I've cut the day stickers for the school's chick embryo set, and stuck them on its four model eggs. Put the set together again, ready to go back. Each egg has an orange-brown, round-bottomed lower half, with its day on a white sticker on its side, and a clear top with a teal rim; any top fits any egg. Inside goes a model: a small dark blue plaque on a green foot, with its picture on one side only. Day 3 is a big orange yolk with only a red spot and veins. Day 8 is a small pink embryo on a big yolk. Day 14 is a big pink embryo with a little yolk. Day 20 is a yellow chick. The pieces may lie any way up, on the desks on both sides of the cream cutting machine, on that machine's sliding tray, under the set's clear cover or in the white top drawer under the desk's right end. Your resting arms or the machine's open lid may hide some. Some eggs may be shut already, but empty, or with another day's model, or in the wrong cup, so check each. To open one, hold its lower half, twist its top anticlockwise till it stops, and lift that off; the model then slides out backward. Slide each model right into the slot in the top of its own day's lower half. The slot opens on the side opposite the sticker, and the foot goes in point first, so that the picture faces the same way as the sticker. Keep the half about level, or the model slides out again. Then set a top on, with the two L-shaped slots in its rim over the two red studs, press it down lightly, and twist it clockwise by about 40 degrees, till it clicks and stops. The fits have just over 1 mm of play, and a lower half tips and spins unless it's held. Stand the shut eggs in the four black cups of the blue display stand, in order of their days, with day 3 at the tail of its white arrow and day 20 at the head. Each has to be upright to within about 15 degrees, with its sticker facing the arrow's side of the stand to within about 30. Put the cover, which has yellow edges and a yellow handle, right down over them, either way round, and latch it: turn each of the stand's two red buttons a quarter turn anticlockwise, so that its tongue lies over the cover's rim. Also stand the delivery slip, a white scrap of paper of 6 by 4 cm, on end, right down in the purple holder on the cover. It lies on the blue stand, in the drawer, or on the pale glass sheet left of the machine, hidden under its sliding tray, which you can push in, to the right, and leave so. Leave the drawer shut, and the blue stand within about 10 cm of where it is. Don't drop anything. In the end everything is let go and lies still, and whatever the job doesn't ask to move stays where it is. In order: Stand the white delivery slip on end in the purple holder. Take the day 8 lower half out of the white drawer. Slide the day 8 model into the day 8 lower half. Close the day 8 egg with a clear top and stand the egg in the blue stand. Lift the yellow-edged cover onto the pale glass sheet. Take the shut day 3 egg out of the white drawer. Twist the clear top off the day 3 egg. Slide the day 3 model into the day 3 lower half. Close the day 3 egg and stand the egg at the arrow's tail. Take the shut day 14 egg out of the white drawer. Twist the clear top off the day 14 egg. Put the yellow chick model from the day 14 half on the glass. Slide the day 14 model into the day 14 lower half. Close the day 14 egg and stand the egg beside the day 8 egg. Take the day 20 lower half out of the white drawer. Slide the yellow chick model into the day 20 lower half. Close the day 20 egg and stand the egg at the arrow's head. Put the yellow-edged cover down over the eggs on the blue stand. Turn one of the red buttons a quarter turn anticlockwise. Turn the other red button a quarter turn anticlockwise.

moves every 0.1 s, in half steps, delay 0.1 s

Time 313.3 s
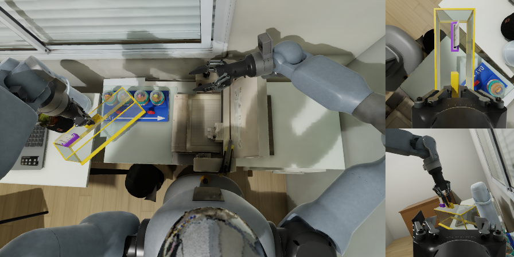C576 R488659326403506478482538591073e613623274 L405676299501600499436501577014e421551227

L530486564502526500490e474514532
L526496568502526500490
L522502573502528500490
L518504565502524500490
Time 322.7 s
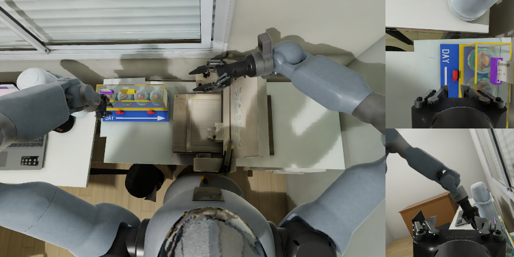C576 R488659326403506478482538591073e613623274 L400723322500599517502483599023e400574259

L494542508
L493534510504500500500e497522522
L495522510
L498518506
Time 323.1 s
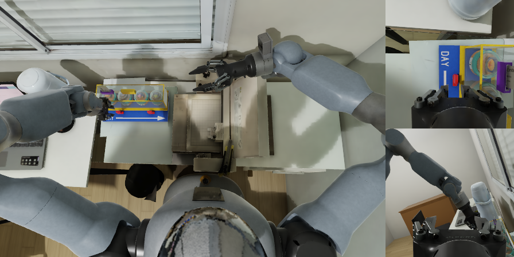C576 R488659326403506478482538591073e613623274 L399730323500598519503481598023e398578262

L497514512
L499514512
L499512510
L500510508
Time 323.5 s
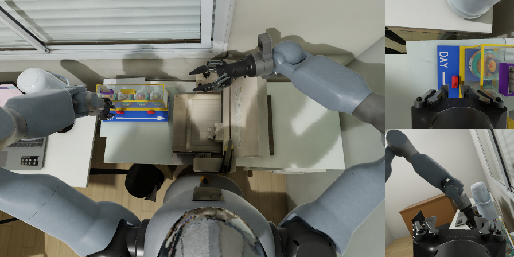C576 R488659326403506478482538591073e613623274 L399733324500598519503481598023e398580264

L498510508
L497510510
L500508508
L500504506
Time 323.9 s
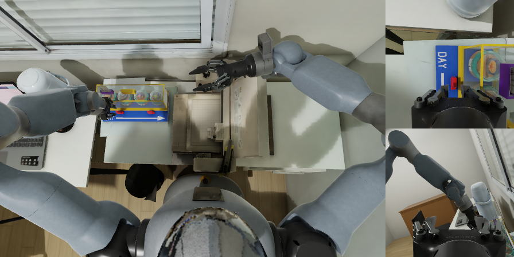C576 R488659326403506478482538591073e613623274 L399735326500598519503481598023e398582266

hold
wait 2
L498512502500500500493
L498522504500500498493
L496522502500500498494
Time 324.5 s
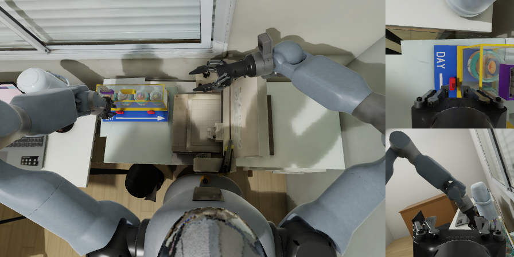C576 R488659326403506478482538591073e613623274 L399737326501598519503481598019e397584267

L498516504
L502514504
L502514504
L500512502
